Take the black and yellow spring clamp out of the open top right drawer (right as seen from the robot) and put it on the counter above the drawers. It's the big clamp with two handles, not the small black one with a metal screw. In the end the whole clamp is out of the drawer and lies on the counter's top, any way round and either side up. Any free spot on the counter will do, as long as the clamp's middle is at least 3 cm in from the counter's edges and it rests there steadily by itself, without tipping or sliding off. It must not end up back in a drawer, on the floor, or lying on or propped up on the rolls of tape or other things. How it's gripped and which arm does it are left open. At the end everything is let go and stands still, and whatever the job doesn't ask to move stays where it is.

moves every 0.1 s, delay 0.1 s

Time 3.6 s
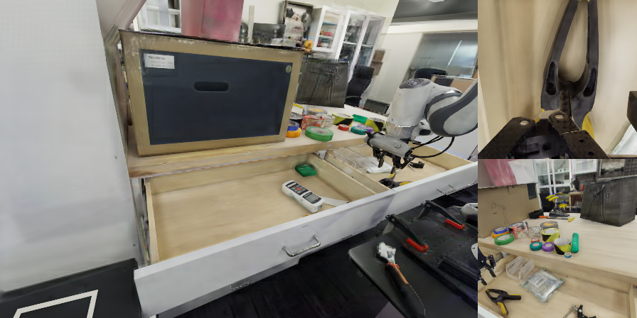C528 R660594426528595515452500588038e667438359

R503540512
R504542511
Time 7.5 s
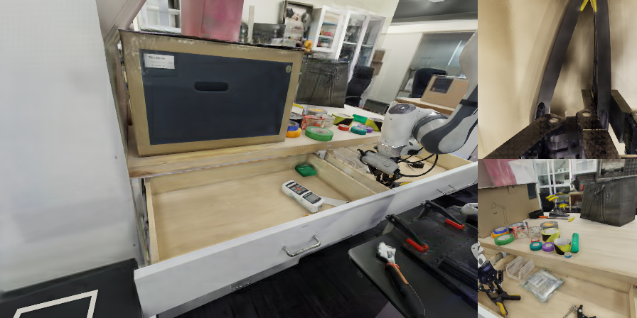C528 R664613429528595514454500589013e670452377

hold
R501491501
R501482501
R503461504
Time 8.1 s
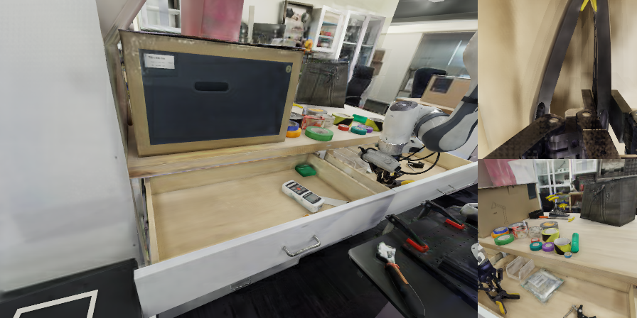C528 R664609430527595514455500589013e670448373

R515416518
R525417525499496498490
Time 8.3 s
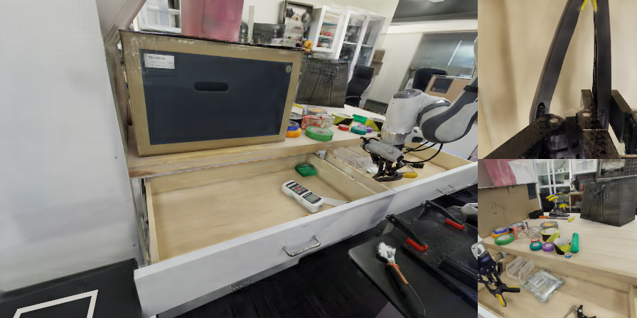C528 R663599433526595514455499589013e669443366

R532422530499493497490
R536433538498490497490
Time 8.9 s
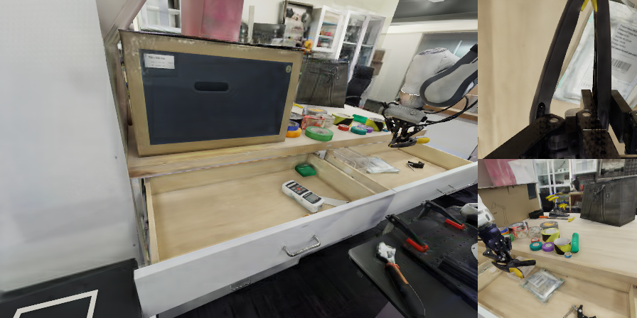C528 R678568451526595520445497583013e668434349

R543477572496483500490
R543486575496483500490
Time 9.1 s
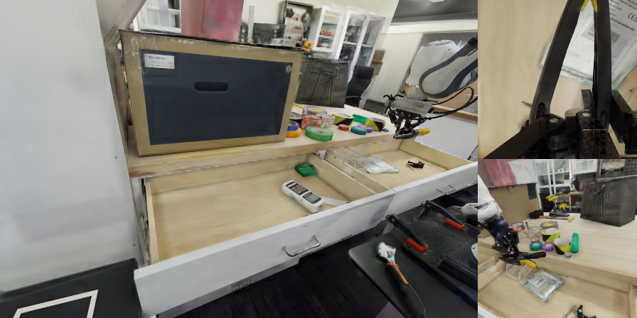C528 R684562460525594523438498579013e670435351

R544493578495484501490
R545498580495485501490
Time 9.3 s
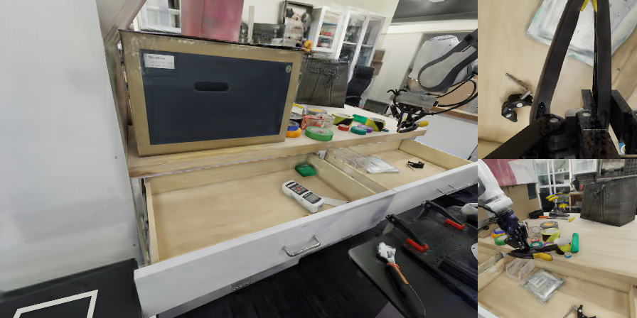C528 R691558470524594525432498573013e673437355

R545501581495486502490
R540505575496489502490
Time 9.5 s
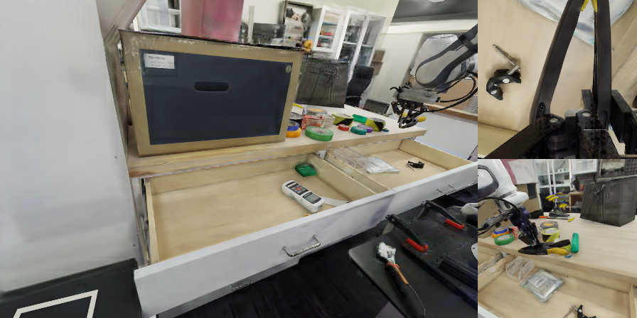C528 R697556480523594526427499568013e676440360

R535507568496491502490
R525509553496494503490
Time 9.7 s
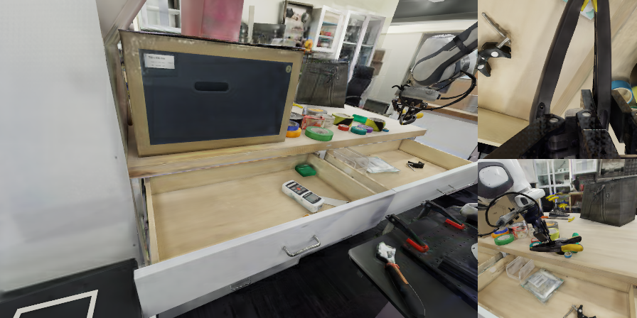C528 R704555490522594526423500564013e680445366

R517509540497496503490
R509508526497498503490
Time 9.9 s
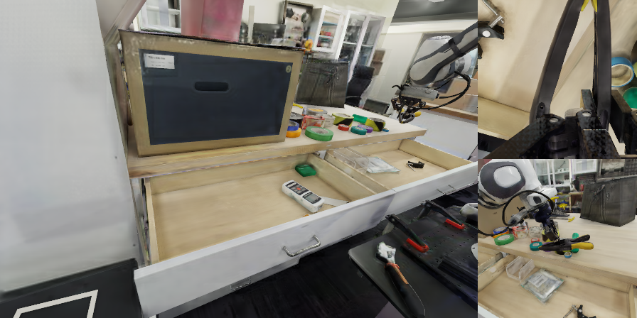C528 R708556497522594527422501562013e682449371

R504507516497498503490
R501506510496499503490
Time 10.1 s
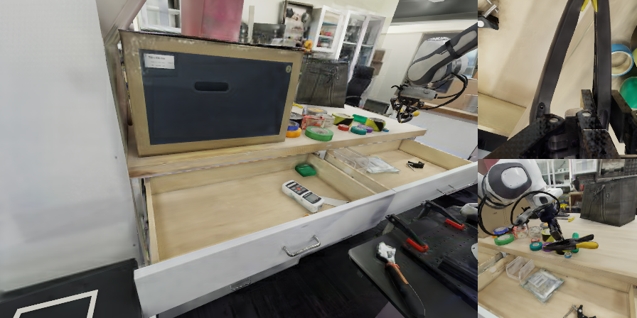C528 R709556500522594527422500562013e683451374

R500505507496499503490
R499505505497499503490
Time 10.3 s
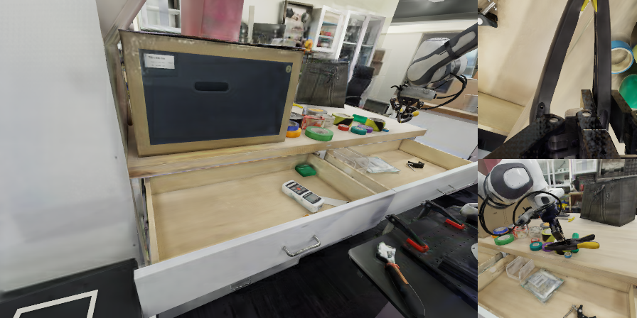C528 R709556501522594527422500562013e683452374

R499505505497499503490
R500505504498499502490
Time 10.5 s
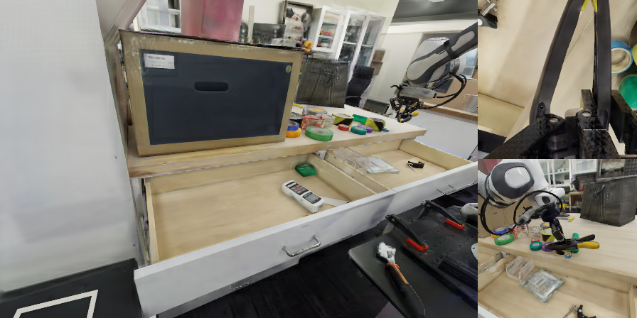C528 R709557501521594526421501562013e683452375

R501504504
R502502502
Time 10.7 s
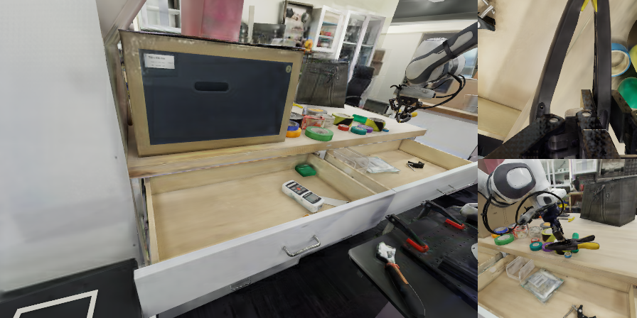C528 R709557501520595525421500561013e684453376

hold
hold
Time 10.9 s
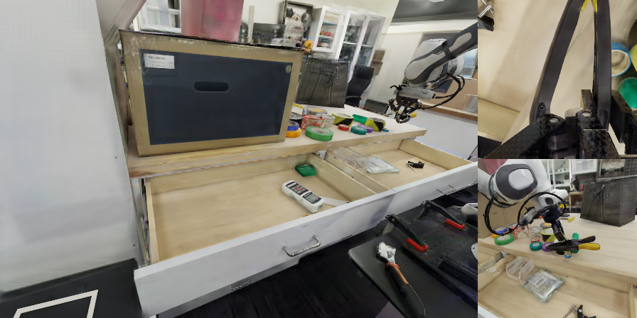C528 R709558502519595524421500561013e684454376

hold
R499499499
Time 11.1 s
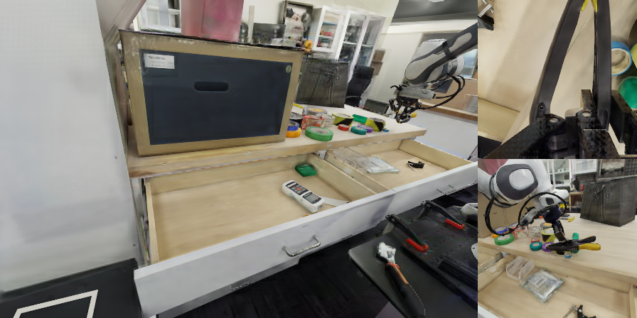C528 R709558502519595525421500561013e685454376

R499499498
R499499498
R500499498
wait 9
R500500498
R500500498
hold
hold
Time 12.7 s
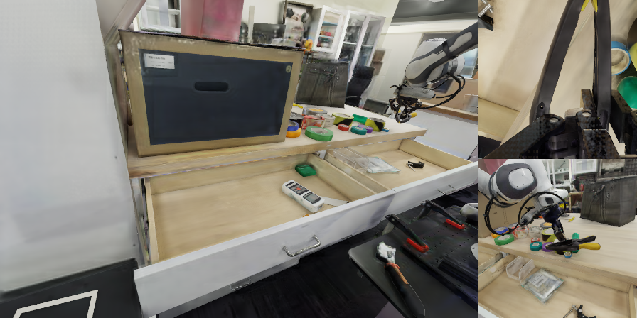C528 R709558502519595525421500561013e684454376

hold
hold
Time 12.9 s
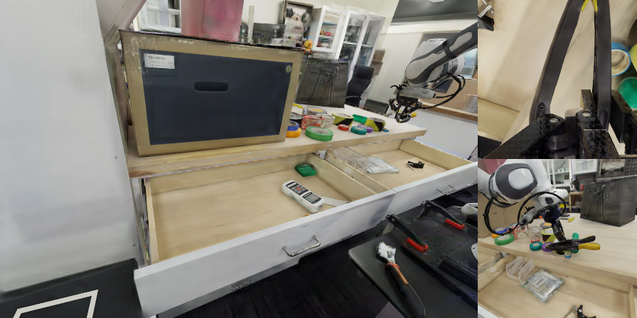C528 R709558502519595524421500561013e684454376

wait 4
R504501507
R508501513
R518502528
R527505543
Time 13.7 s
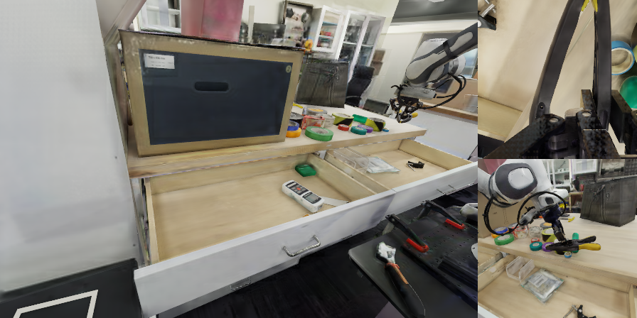C528 R711557502520595524421501562013e685454376

R534513556
R538523565
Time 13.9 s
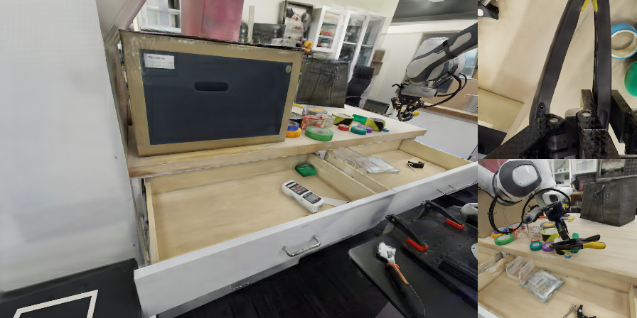C528 R714556506521595524422501562013e686457378

R536539564
R532551560
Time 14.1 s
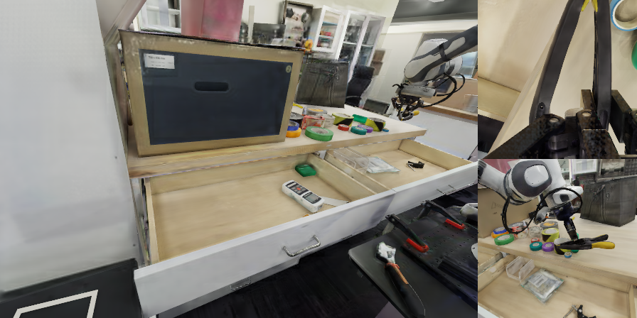C528 R719557512521595524422501562013e688464383

R523555547
R515553535
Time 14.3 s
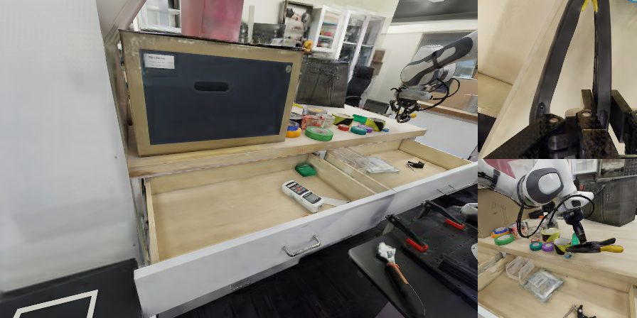C528 R724564519520595524422501562013e689473389

R509541525
R506528518
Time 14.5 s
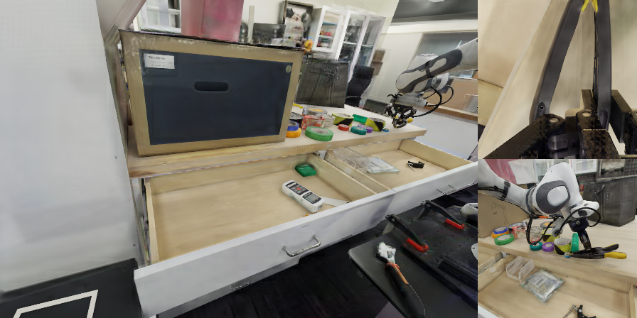C528 R725571522520595524422501562013e690481393

R505515513
R505508510
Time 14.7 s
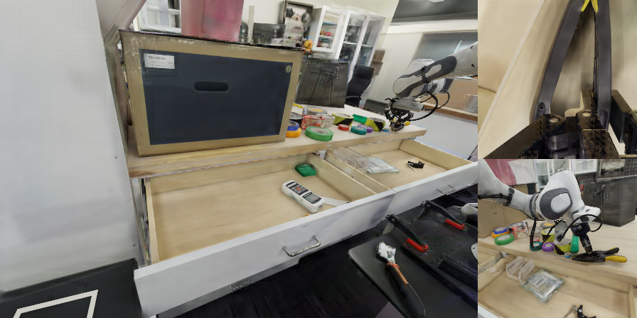C528 R725575524520595524422501562013e690485394

R505505508
R505506506
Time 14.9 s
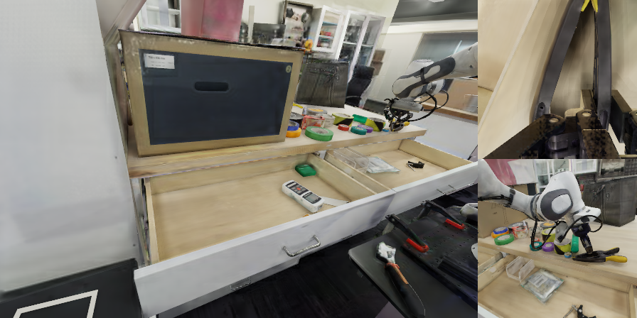C528 R725575525520595524422500562013e690486395

R504507505
R504508505
